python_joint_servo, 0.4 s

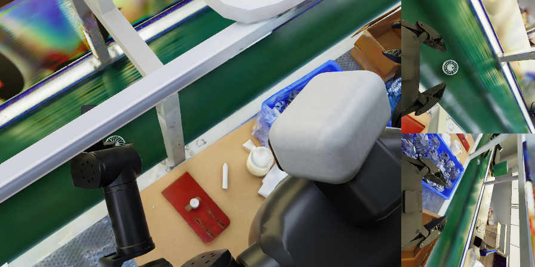R joints 18 -22 -67 -109 4 27 96, 269 -557 230, 73 38 -57, 47 -88 1, 92. L joints -22 21 -17 -100 -24 75 -55, 527 221 62, 41 -29 -86, -58 -82 0, 92. Camera 40 251 1127, 31 -23 -92, -59 -81 0
right.servo_j([0.313, -0.381, -1.173, -1.910, 0.077, 0.479, 1.681])
right.gripper.move(0.092)
left.servo_j([-0.382, 0.361, -0.288, -1.753, -0.417, 1.308, -0.968])
left.gripper.move(0.092)

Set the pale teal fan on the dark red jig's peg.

left.servo_j([-0.390, 0.338, -0.286, -1.704, -0.415, 1.273, -0.945])
left.gripper.move(0.091)
